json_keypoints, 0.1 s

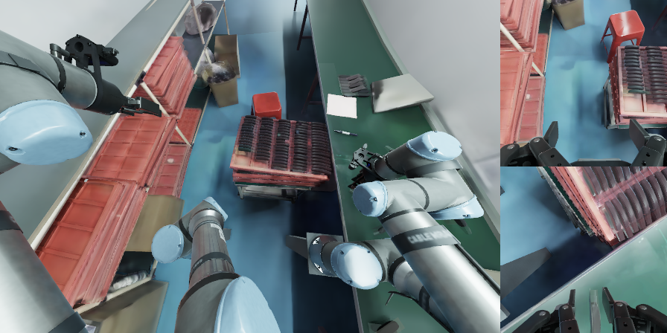R 291 -392 398, 1 0 -100, 84 -54 1, 36. L 376 372 679, 47 1 -88, 0 -100 -2, 88. Camera 76 4 1009, 39 8 -92, 9 -99 -5
{"right": {"points": [289.3, -391.5, 518.4, 267.3, -376.7, 398.1, 314.0, -407.0, 398.7]}, "left": {"points": [319.0, 370.6, 785.1, 375.9, 318.4, 678.6, 375.9, 426.0, 680.2]}}

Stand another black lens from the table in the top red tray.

{"right": {"points": [247.9, -472.3, 503.7, 225.3, -456.9, 383.5, 271.4, -489.1, 383.9]}}
